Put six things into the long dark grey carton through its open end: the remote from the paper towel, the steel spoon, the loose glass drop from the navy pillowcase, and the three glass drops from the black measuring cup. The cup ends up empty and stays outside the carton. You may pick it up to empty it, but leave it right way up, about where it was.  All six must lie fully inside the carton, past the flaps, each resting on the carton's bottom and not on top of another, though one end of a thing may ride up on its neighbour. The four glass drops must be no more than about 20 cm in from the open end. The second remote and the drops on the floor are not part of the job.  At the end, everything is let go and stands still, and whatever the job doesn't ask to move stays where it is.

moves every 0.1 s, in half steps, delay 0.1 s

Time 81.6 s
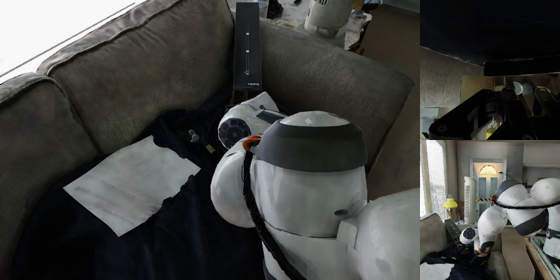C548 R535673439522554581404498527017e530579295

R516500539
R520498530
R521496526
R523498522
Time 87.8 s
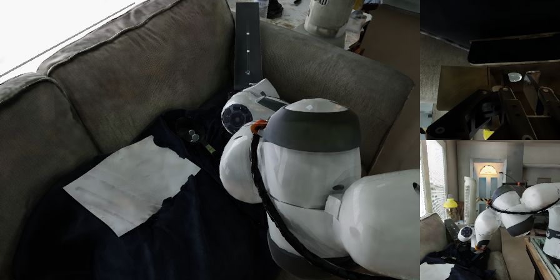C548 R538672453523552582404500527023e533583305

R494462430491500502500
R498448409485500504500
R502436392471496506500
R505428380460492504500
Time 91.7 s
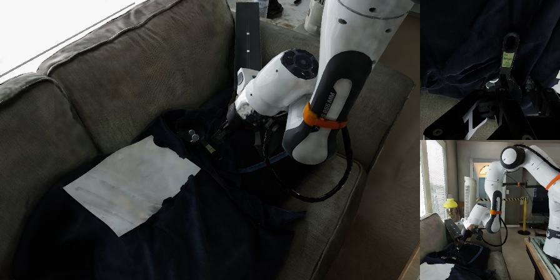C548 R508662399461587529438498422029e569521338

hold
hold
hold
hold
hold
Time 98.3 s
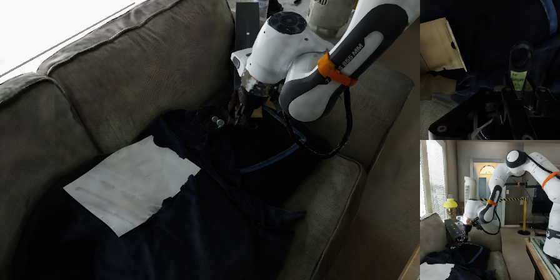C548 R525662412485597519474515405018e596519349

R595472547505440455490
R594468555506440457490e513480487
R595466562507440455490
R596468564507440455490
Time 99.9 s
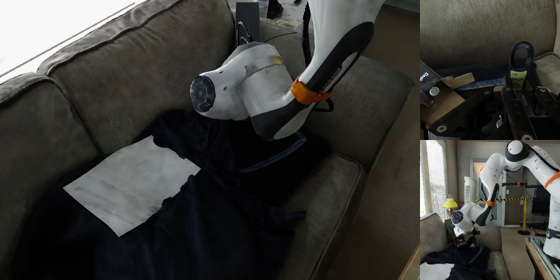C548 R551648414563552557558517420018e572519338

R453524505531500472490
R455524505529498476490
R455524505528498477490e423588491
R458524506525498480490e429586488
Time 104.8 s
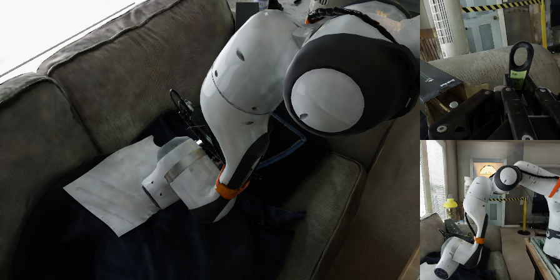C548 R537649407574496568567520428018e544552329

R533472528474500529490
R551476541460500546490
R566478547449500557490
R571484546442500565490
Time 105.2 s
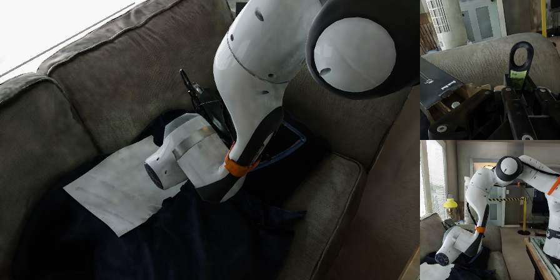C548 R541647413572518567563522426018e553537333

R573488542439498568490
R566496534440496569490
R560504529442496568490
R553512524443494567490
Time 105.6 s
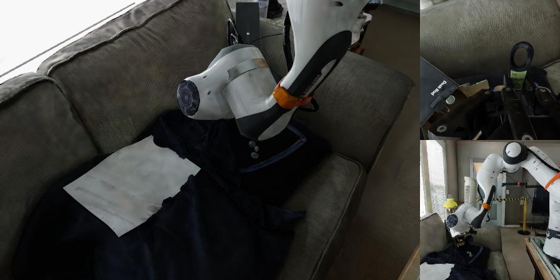C548 R552646421559560554554520418018e574518338

R547516526443494567490
R524518519451498566490
R503520516456504567490e596492523
R458524498469518564490
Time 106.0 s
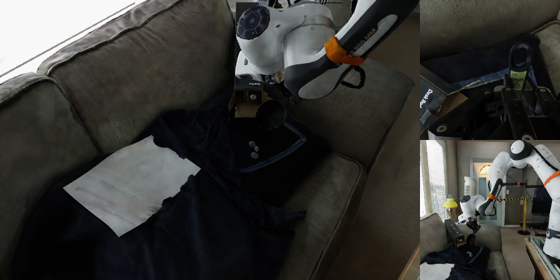C548 R560649425535588533545515412018e592510340

R422528484481528562490
R387532466488540559490
R367540454491548559490
R360546452494558559490
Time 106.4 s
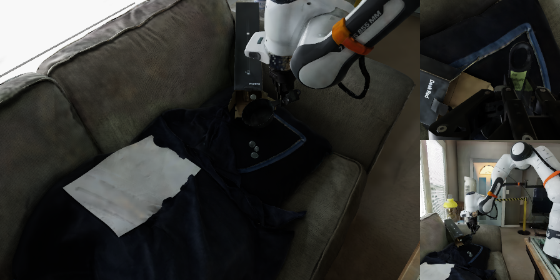C548 R549652420512597521522518404018e597511342

R361546453494562559490
R365546458494564559490
R365546458494564559490
R366546459494564559490
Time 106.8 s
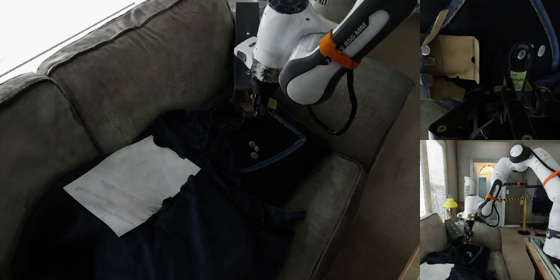C548 R529657412489598518485517403018e594515345

R368548461496564558490
R377558469496562555490
R385568475496560552490
R406580486496550542490
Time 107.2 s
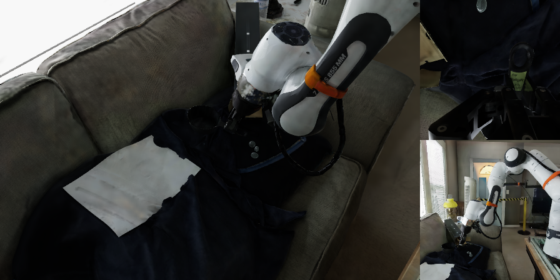C548 R512663405468592523450504413018e584521346

R424588495499538534490
R449584508501524523490
R467576519503512513490
R481556524504504507490
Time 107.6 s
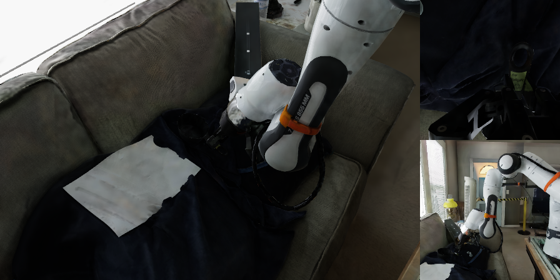C548 R504674401461588527436495423018e571530346

R485540525504500505490
R485526523
R484518518
R484514515
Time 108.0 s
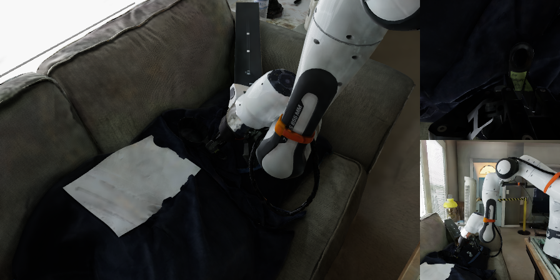C548 R504677403460588527435494424018e569534347

R486514511
R488516510
R489516509
R491512505
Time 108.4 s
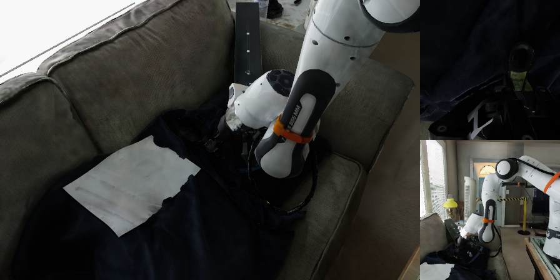C548 R503678404460587528435494424018e569536347

R493508504
R496502501
hold
hold
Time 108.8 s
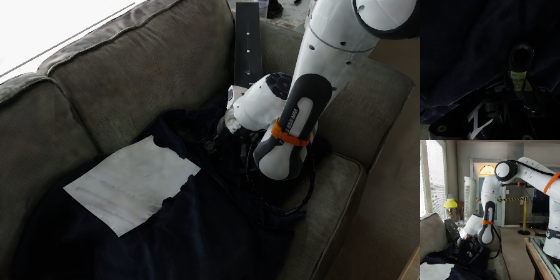C548 R502679405459587528435494424018e569538348

hold
hold
hold
R503500497
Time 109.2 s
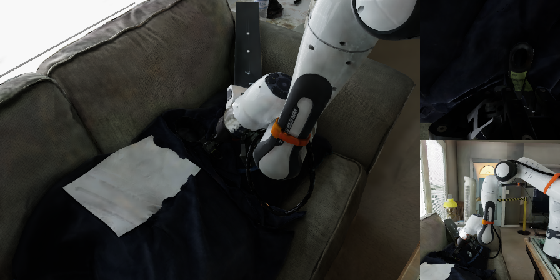C548 R501679405459587528436495423018e569538348

R503500497
R503500497
R504500499
R504500499
R504500499
R504500499
R504500499
R504500499
R504500499
R503500497
R503500497500500500514
R503500497500500500511
R503500497500500500511
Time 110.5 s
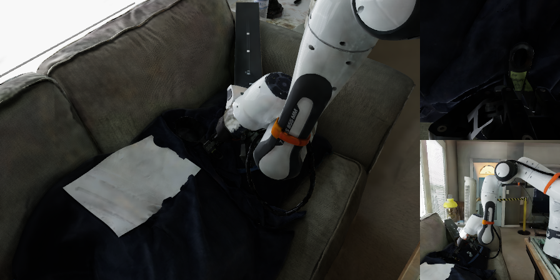C548 R502679405459587528436495423024e569538348

R502498499500500500505
R502492496
R505484496
R516468492499504498500
R528452490499510498500
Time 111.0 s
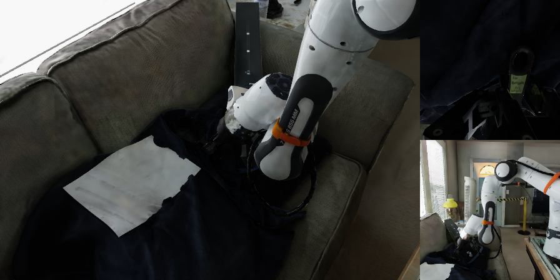C548 R503679404459587528436495423029e569536347

R552436494495524494500
R573426497491538489500
R592422502486556486500
R605420502482568481500
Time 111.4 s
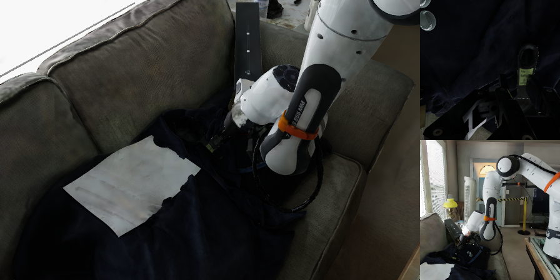C548 R511672406466589531427496432029e570528343

R604424501481570480500
R597430496482568481500
R573444492484554487500
R554460490488542492500
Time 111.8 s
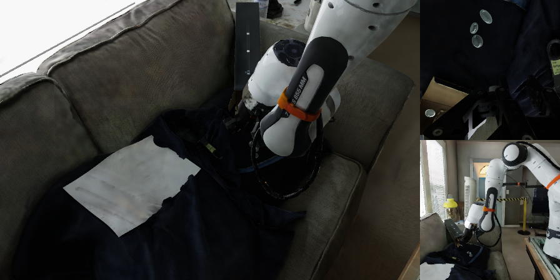C548 R525663408485594532409500458029e569517335

R531476488491526495500
R520488489493518498500
R508494491494512499500
R504496492497508500500
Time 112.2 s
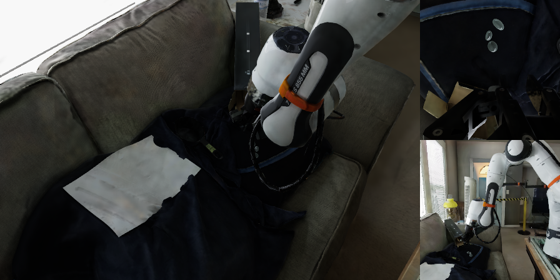C548 R529660408489595531406501465029e570513331

R501496492497508500500
R499494493497508500500
R498494494498506501500
R497494497
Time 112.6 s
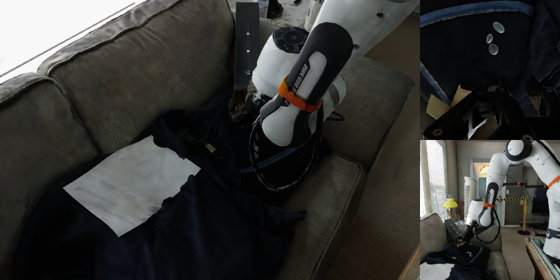C548 R529660407490595530405500468029e570513331

R500496497
hold
hold
hold
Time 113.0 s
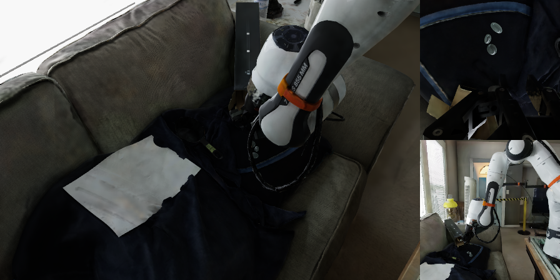C548 R529660407490595530405500469029e570512330

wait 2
R503506500498504501500
R504512499498510504500
R514526491493526511500
R520542486490540519500
R526558481486556527500
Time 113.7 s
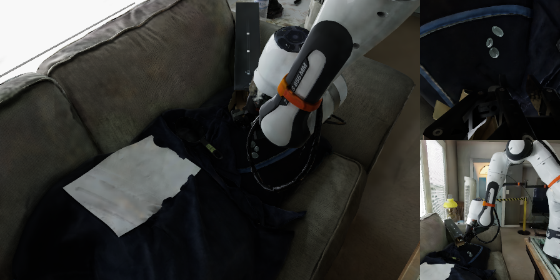C548 R531661406491595529403498476029e570512331

R529572482485566533500
R529574484487566534500
R523574487488562533500
R514558491493548526500
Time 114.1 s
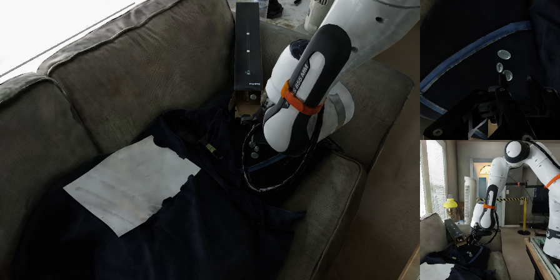C548 R537669402488596524401485508029e574515336

R503544497496536521500
R494528502500522516500
R487516503502512512500
R485510507502506509500
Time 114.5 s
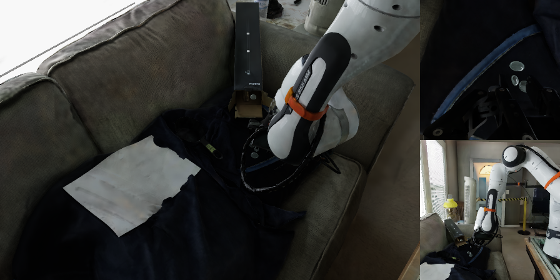C548 R540674400485596523406479526029e576519341

R486508509504504507500
R486508509504504507500
R489508509504504507500
R491508508502502506500
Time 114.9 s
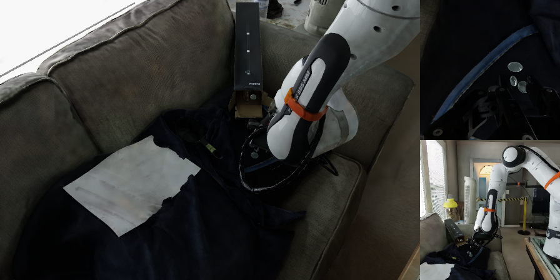C548 R539674400483596524407477527029e577520342

R495508507
R495506507
R495504507
R495500504
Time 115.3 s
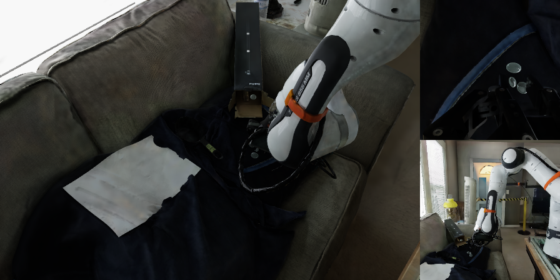C548 R539675401482595525408475529029e578521343

hold
hold
hold
hold
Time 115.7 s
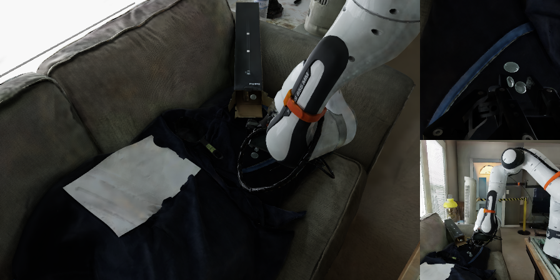C548 R538675401481595525408475528029e577522344

hold
R500504500
R498510501
R498512501
R497518503
R495522504
R495520504
R494520505
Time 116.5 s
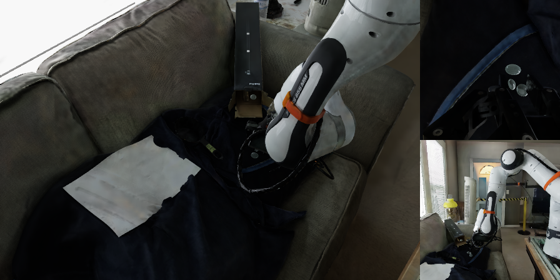C548 R538678401482595524407475528029e577523345

R492520506
R492518506
R492520506
R494520508
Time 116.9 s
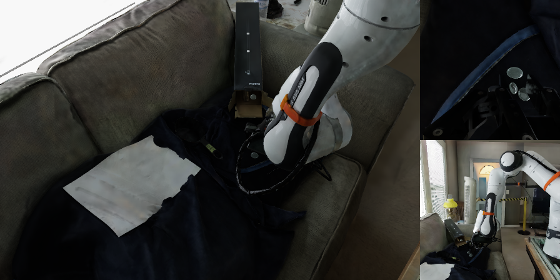C548 R537680402482595524407475528029e576525346

R494518508
R494520508
R494520508
R495518507
